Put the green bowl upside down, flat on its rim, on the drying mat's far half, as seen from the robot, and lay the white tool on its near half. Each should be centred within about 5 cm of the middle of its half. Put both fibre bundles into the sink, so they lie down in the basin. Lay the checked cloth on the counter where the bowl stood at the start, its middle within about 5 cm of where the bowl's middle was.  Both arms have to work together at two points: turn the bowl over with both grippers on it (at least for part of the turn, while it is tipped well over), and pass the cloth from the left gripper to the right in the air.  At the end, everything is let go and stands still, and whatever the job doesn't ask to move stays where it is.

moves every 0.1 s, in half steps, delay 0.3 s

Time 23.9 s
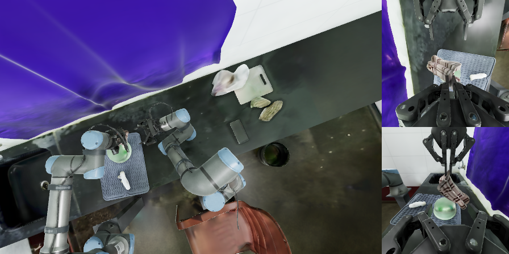C584 R423805268411531465464500593084 L402794260500600499536499407009

hold
hold
hold
hold
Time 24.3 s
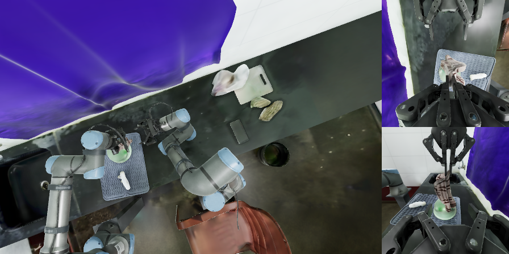C584 R423805268411531465464500593084 L402794260500600499536499407009

hold
hold
hold
hold
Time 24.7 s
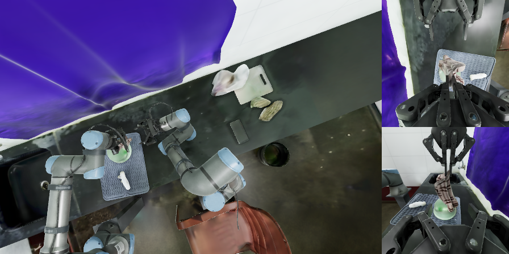C584 R423805268411531465464500593084 L402794260500600499536499407009

hold
hold
hold
hold
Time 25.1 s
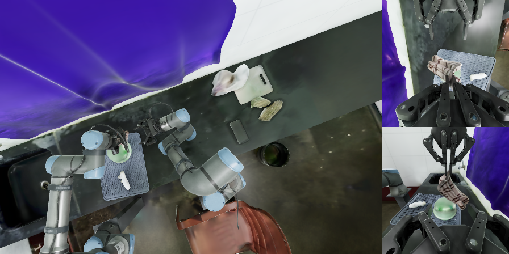C584 R423805268411531465464500593084 L402794260500600499536499407009

hold
hold
hold
hold
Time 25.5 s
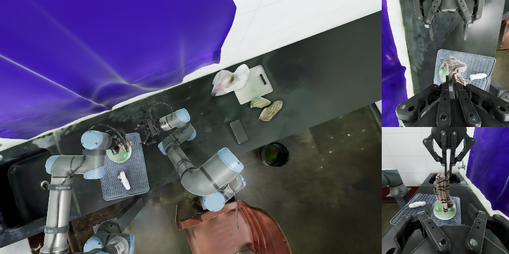C584 R423805268411531465464500593084 L402794260500600499536499407009

hold
hold
hold
hold
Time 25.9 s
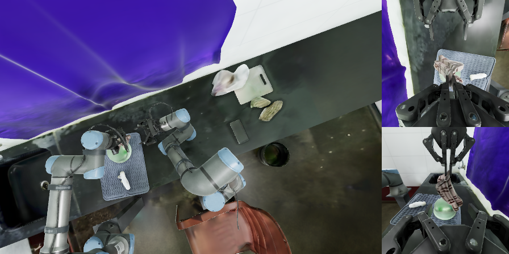C584 R423805268411531465464500593084 L402794260500600499536499407009

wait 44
R500502496503506503500
R501502492507512505500
R502506479513530509500
R504506472519542512500
R500506466522550515500
R498506467522550515500
R466510478516538513500
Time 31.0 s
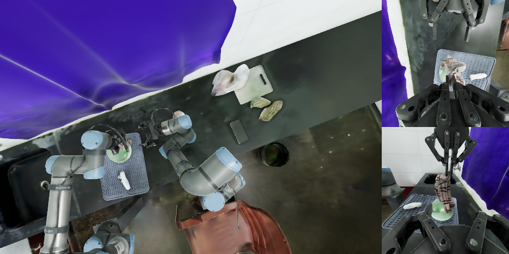C584 R424806266407529478475493597084 L402794260500600499536499407009

R437516491512526509500
R410524506504510501500
R405524508
R423520511
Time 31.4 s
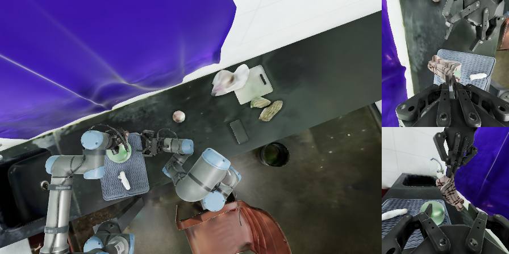C584 R420807261403521509504479598084 L402794260500600499536499407009

R446516507
R474510505500500500460
R487506501500500500460
R497504501500500500460
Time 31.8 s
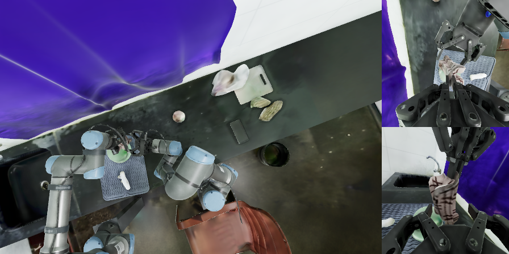C584 R405810262403520512507478597084 L402794260500600499536499407009

R499502502500500500460
R499502502500500500460
R499504502500500500460
R499502502500502500460
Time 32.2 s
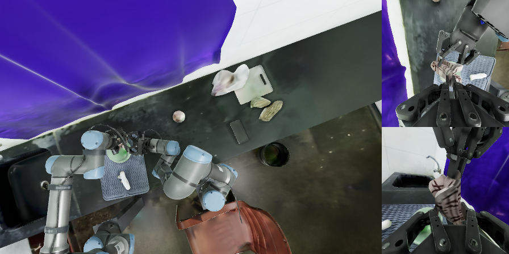C584 R403811262403520512507478597049 L402794260500600499536499407009

R501502503500502500460
hold
hold
hold
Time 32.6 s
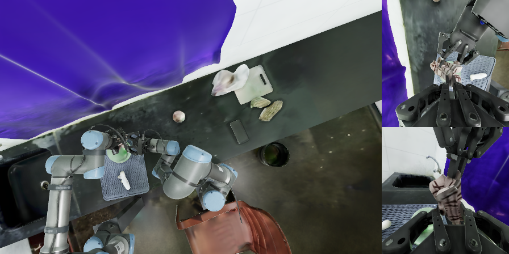C584 R402811262403520512507478597045 L402794260500600499536499407009

L500498500500500500526
L500498500500500500526
L500498500500500500526
R501500498500498500460 L500500500502500501514
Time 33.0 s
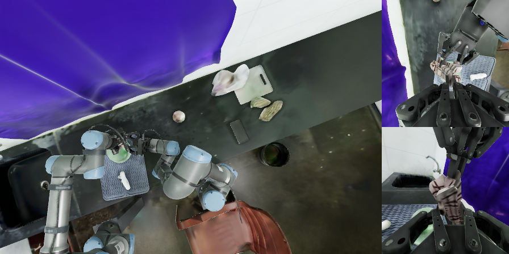C584 R402811262403520512508478597045 L402794260500600499536499407009

R501500498500498500460
R500500500500500500460
hold
hold
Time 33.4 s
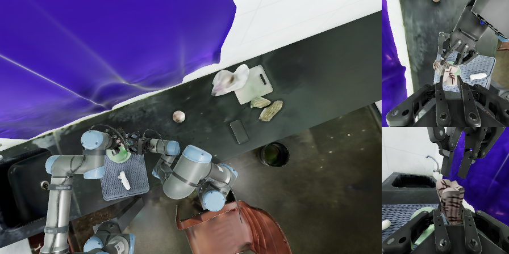C584 R403811263403520512507478597040 L402794260500600499536500407034

hold
hold
hold
hold
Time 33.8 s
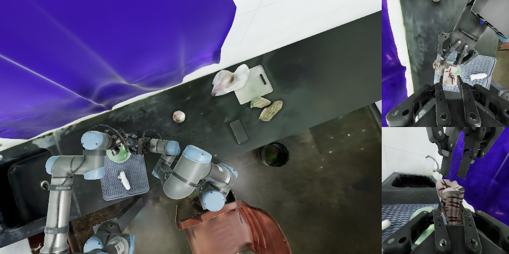C584 R403811263403520512508478597040 L402794260500600500536500407034

R512498509498504495490 L491488496
R524498516497508492490 L481476493
R559492542493518480490 L461446485
R584490560491526473490 L445428481
R613484580488536463490 L449432482
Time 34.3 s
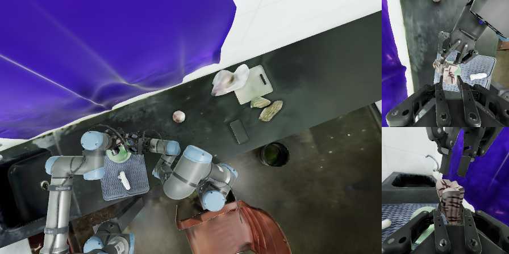C584 R404811263403522513508478597040 L401793260500600500536500407034

R624486584485540460490 L464452488
R634488586484542457490 L484478496
R637492583484540459490 L492490499
R640498576485538460490
